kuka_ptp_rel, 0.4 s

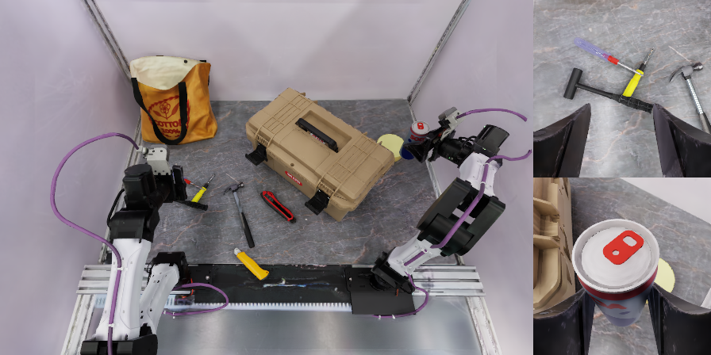R joints -40 95 70 -27 -70 -52, 382 -419 204, 76 60 -25, 63 -78 2, 52. L joints 2 36 44 -41 1 1, 229 309 212, 84 1 -55, 1 -100 0, 61. Camera -166 9 954, 49 3 -87, 1 -100 -3

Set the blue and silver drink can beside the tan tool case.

R: PTP_REL {A1 -6.38, A2 -9.23, A3 -12.31, A4 6.13, A5 0.96, A6 2.45}
R: GRIP(45.9)
L: GRIP(59.9)
